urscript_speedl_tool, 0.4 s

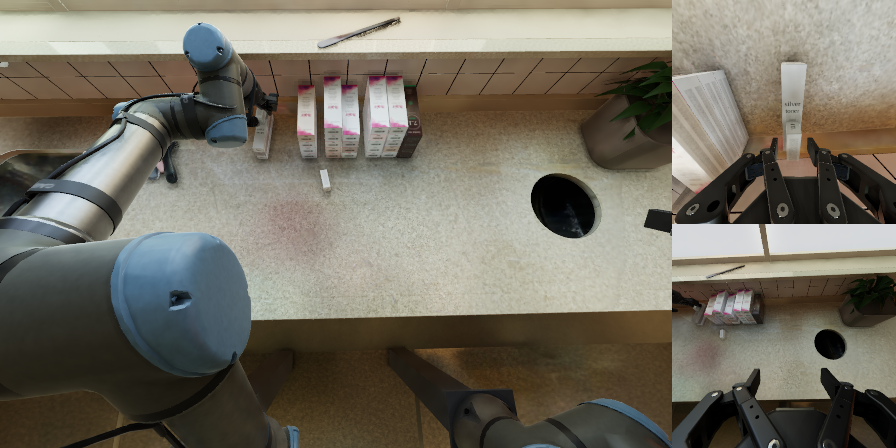R 408 289 95, -2 86 52, 100 2 1, 88. L -208 641 527, 2 94 34, -100 -1 6, 48. Camera 728, 1 96 28, 100 -1 0

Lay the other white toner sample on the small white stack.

speedl(in_tool([0.000, 0.000, 0.000, 0.00, 0.00, 0.00]), a=5) # right
rq_move(0) # right
speedl(in_tool([0.008, -0.001, -0.041, 0.00, 0.00, 0.00]), a=5) # left
rq_move(117) # left
